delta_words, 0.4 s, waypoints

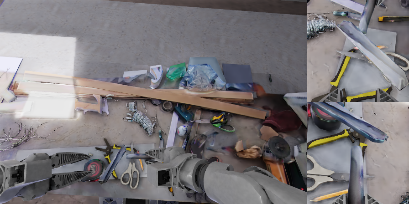R 4 555 12, -50 85 18, -2 -22 98, 18. L -201 520 -12, 52 84 14, 26 0 -97, 38. Camera 706, 3 92 38, 100 -4 0

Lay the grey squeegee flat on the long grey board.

R near 1 tipaway 0 close 18 L right 126 up 18 away 28 tipnear 1 cw 14 tipleft 3 close 1
